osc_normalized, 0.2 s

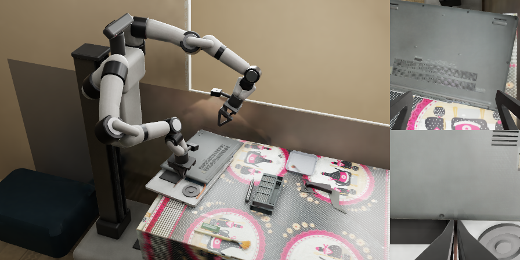R 303 -128 38, 2 8 -100, 99 -17 0, 4. L 397 123 181, -43 -13 -89, 1 99 -15, 90. Camera 825 -1460 1245, -27 78 -56, 94 33 0

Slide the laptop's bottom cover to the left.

[0.003, 0.022, 0.003, 0.000, 0.000, 0.000, 1.00, 0.005, 0.001, 0.002, 0.005, -0.002, -0.001, -0.99]
